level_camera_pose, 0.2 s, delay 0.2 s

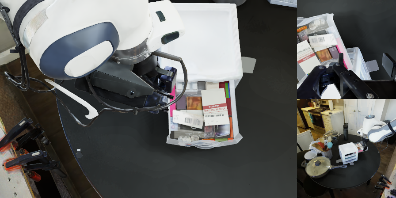R -5 697 279, 15 99 -7, -91 16 38, 66. Camera 916, 0 94 34, 100 0 0
R499674320515599493409516538066

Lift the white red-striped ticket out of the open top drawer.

R516677317516599496403516518066
